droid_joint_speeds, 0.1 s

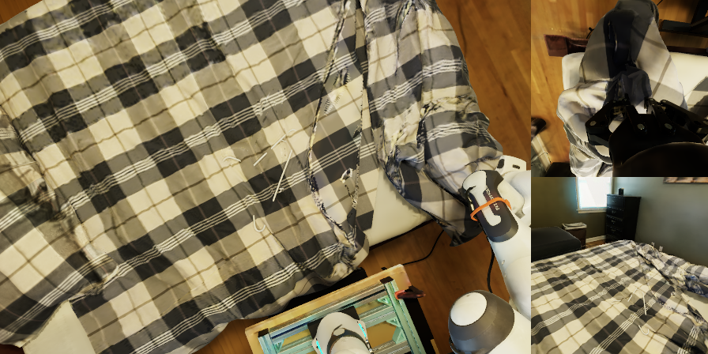R joints -64 42 0 -101 2 144 -72, 287 -594 112, 1 0 -100, -10 99 0, 28. Camera 536 47 1192, 4 -2 -100, -38 -93 0

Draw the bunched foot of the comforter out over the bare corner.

[-0.04, 0.12, 0.00, 0.23, 0.00, -0.11, -0.07, 1.00]
